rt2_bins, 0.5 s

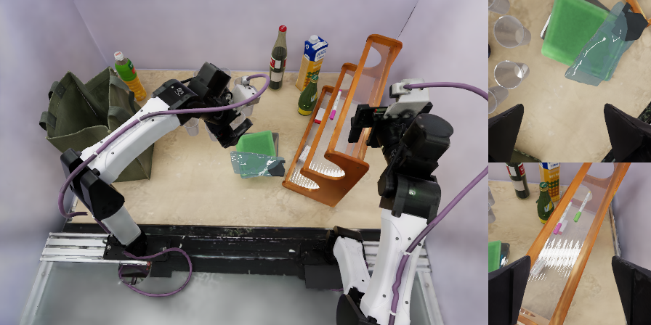R 254 -336 369, 97 -3 -24, 0 -100 9, 90. L 306 24 237, 35 -46 -81, -84 -53 -6, 90. Camera -144 -34 890, 46 1 -89, 2 -100 0

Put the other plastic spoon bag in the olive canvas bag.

0 128 128 128 128 128 128 0 120 78 98 131 133 83 0
